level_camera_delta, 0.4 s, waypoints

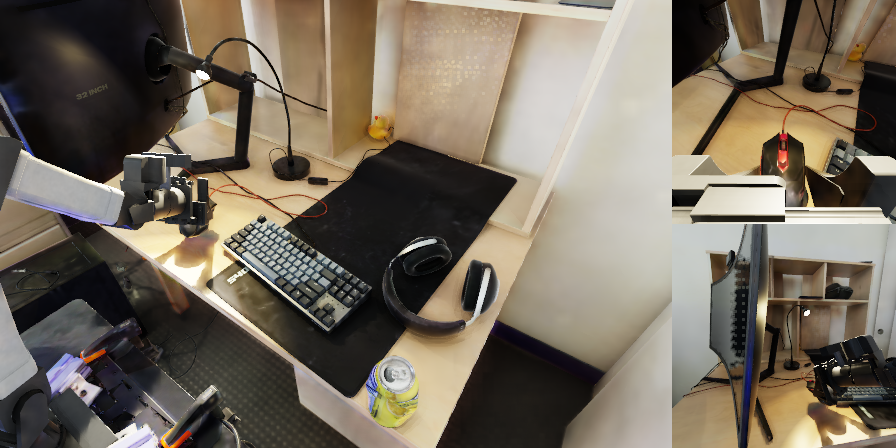R -339 540 673, 13 50 85, 99 0 -15, 66. Camera 621, -1 65 76, 100 2 0

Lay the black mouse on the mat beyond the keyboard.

R500483500504500499479
